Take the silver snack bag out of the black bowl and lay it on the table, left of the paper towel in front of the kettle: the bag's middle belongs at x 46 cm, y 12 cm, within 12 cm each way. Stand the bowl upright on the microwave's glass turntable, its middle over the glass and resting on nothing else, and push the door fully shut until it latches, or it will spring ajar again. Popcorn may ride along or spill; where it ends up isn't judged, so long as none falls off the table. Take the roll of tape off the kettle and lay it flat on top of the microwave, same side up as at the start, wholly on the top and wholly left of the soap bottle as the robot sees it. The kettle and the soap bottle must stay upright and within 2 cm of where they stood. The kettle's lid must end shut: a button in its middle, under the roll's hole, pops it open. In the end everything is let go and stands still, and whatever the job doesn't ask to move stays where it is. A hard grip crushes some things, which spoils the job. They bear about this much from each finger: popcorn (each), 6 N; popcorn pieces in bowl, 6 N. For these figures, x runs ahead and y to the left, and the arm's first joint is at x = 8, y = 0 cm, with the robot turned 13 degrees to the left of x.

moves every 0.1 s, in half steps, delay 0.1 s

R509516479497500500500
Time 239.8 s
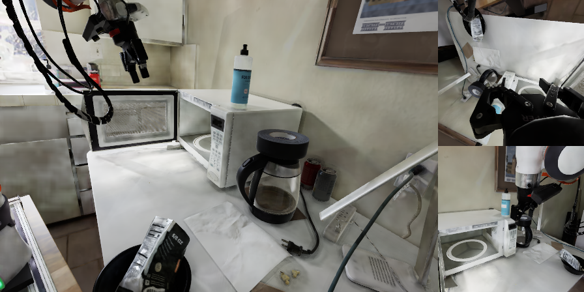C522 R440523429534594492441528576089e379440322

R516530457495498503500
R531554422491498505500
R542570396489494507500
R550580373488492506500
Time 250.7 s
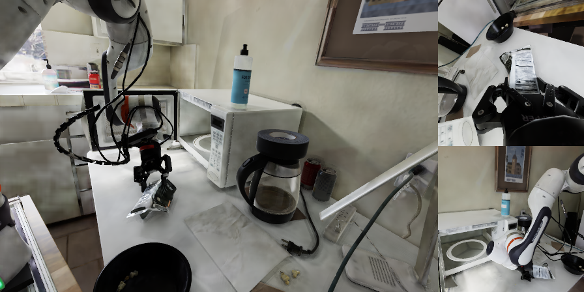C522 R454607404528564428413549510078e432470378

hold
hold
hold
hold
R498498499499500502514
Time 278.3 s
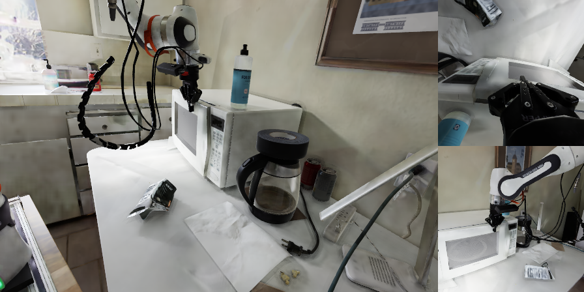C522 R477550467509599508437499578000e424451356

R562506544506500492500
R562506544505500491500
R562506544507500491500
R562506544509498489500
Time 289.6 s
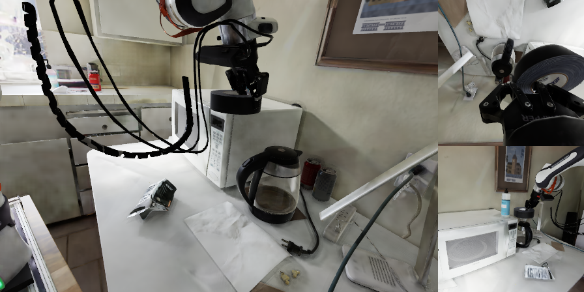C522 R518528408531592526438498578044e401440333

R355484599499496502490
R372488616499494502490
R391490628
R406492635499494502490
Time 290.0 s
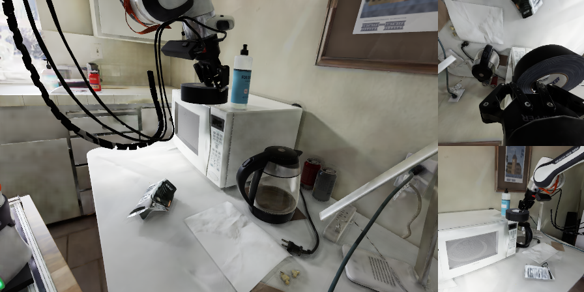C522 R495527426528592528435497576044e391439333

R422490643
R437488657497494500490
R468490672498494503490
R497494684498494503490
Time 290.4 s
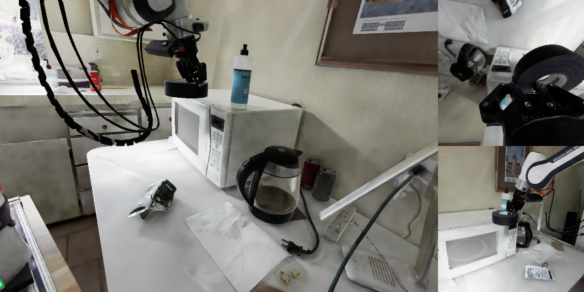C522 R480527447528592528433498574044e395440337

R549498685
R592504683
R633508673501500506490
R659512663501502506490
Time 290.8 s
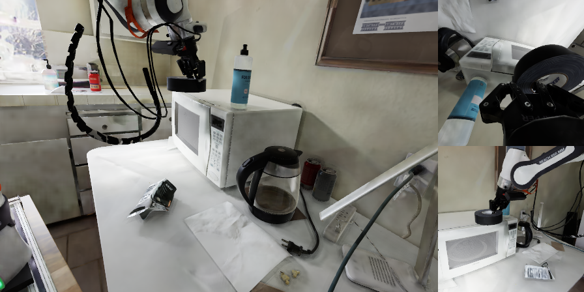C522 R484525470527592528431499572044e413445347

R663516645
R656518632
R621526604
R590532582
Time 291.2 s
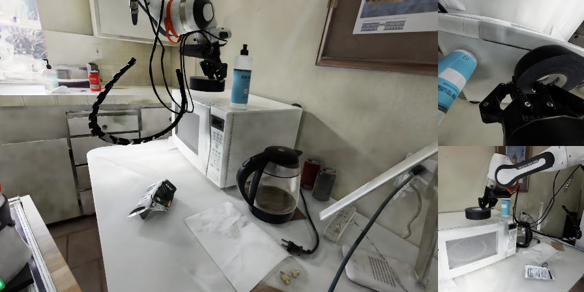C522 R504527487525592529432495573044e433457360

R561538559
R543540539
R531540525497498495490
R524540514495498493490
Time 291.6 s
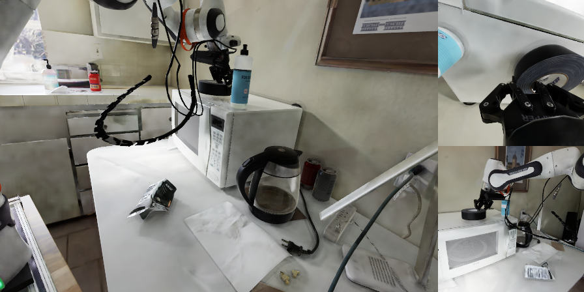C522 R509532493523593529433494574044e439466367

R521530512495498493490
R521520512496498492490
R520512513498498493490
R520510511498498493490
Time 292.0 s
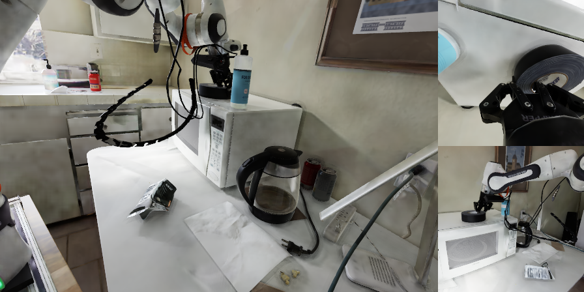C522 R510534493523593529433494574044e440467368

R520510511498498493490
R520510511498498493490
R517510511498498493490
R512510507
R508510503
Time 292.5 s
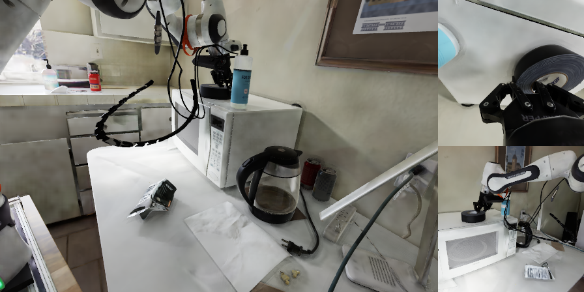C522 R511534494525593528432496573043e440468369

R504510501
R504510498
R504510498
R504510498
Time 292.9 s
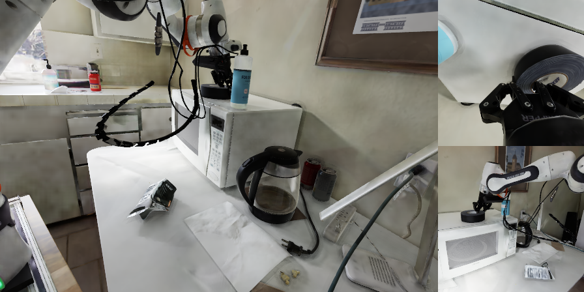C522 R512535495525592528432496573043e440469370

R502510497498500499522
R502510497498500499522
R502510497498500499522
R498510499499500502515
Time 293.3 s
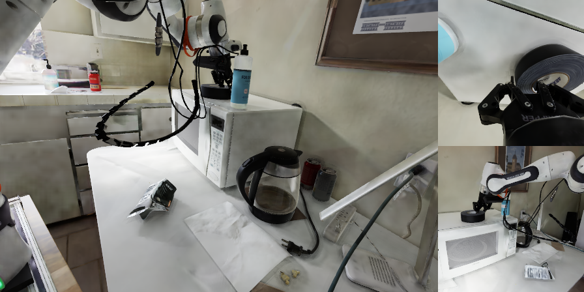C522 R513535495527592528432498573062e440469370

R493506499500500503506
R491502498
R491498498
R491498498
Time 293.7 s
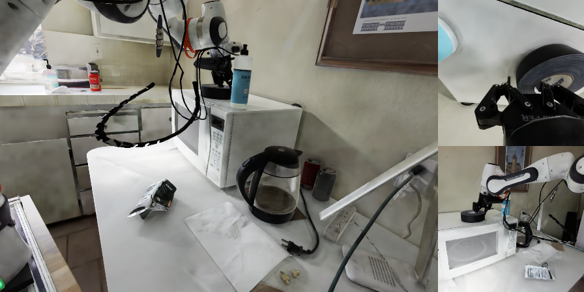C522 R513536495527592528432498573065e441469370

R491498498
R492498497
R492498497
R494498495
R492476491
R490454487
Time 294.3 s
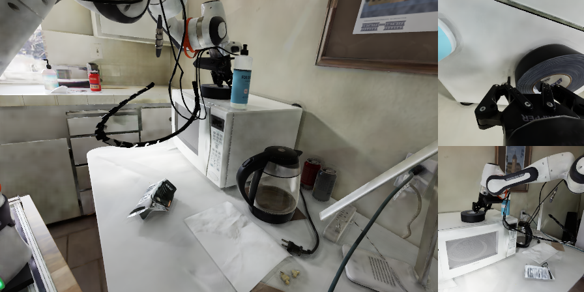C522 R512536495526592528431497573065e440469370

R482424478
R476404469
R466388455
R461382446495500503500
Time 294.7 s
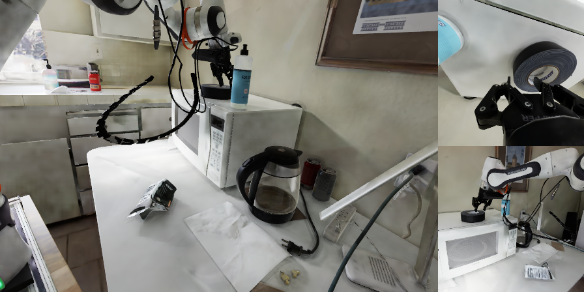C522 R510523494527591530432496573065e438465367

R460396445493498502500
R464414446493496502500
R472452458493496502500
R482484468493496502500
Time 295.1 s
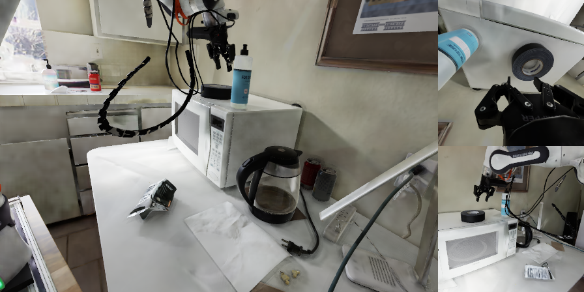C522 R505507489527592530433496574065e433459363

R490504477495496503500
R495512481495496503500
R497510482496496502500
R497504485496496502500
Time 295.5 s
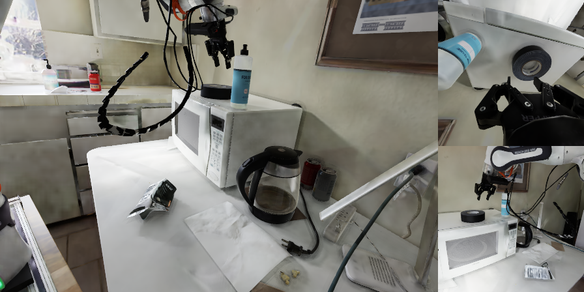C522 R505508488527592529433496574065e432458362

R496500486
R495498491
R495498493
R497498498
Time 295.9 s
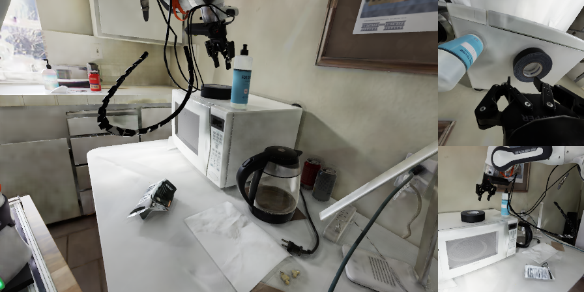C522 R504508486526593528432497573065e432457361

hold
hold
hold
hold
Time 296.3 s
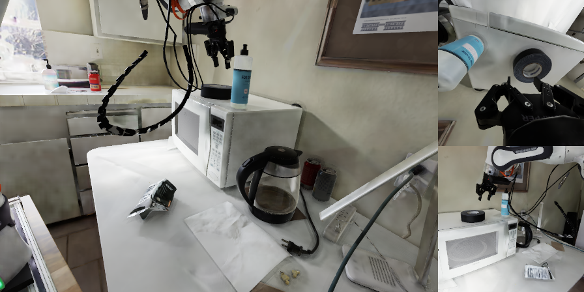C522 R504508486526593528432497573065e432457361

hold
hold
hold
hold
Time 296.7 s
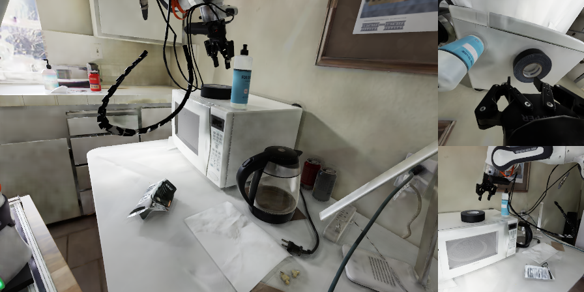C522 R504508486526593528432497573065e432457361

hold
hold
hold
hold
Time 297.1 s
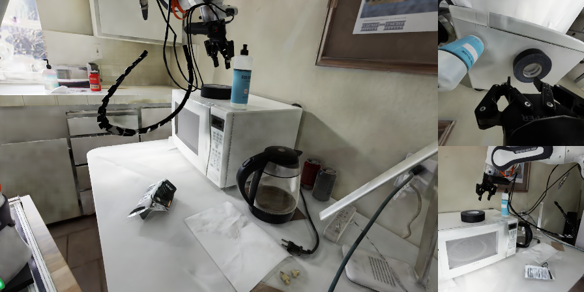C522 R504508486526593528432497573065e432457361

hold
hold
hold
hold
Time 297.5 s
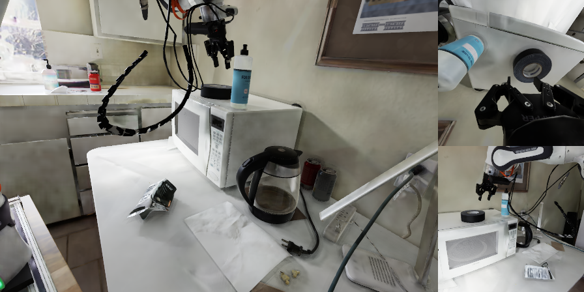C522 R504508486526593528432497573065e432457361

done
